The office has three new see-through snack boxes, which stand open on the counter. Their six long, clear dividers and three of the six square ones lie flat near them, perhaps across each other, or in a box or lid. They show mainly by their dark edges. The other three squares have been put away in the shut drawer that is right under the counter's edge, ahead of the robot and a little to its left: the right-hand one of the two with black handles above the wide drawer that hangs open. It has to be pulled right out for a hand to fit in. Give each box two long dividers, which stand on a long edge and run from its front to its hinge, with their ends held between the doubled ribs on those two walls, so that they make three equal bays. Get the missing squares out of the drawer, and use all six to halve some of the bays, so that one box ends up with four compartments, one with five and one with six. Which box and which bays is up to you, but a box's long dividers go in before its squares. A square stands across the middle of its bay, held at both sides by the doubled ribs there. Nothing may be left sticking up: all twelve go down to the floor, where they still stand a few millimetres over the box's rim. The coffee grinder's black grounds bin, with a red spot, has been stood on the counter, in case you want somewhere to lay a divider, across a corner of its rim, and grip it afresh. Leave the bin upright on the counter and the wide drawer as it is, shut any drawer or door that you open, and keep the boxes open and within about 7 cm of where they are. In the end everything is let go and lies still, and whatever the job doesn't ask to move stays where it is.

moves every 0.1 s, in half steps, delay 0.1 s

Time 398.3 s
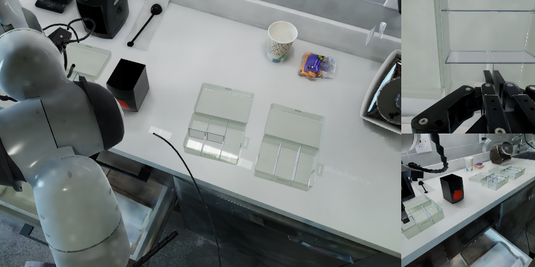C563 R385733409499600502469502405012e445624312

R500500500500500500510
hold
hold
hold
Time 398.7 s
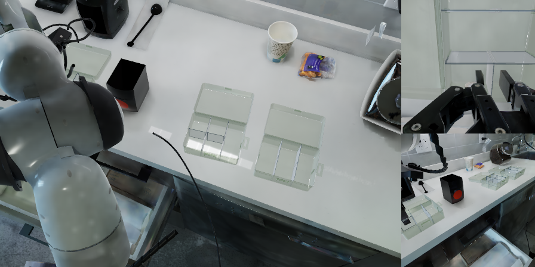C563 R385733410499600502469502405022e445624312

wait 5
R502472499
R502446499
R526428466503506495512
R550420432508510491512
R581432389511516485509
R610448356514520480500
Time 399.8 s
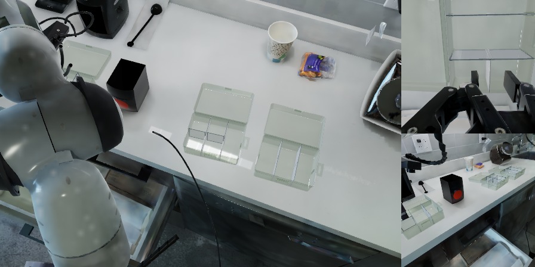C563 R388724407502600504465505407034e446618306

R627466338519522476500
R635478329521522476500
R633488325521522476500
R632492323520522477500
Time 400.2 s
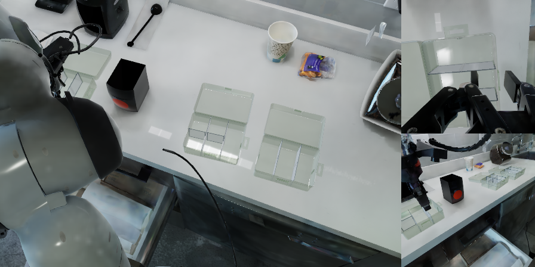C563 R405720388517598510456517412034e450605288

R630500327521522479500
R629506331521522479500
R626520334521520479500
R621532338520520480500
